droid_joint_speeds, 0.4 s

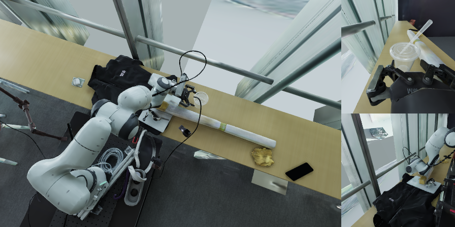R joints -13 79 -2 -61 -86 119 -43, 683 -384 91, 4 -93 -37, -100 -4 -1, 88. Camera 229 -366 1270, 25 9 -96, 36 -93 0

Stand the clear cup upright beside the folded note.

[-0.06, 0.13, 0.00, 0.21, 0.01, 0.04, -0.09, 0.00]
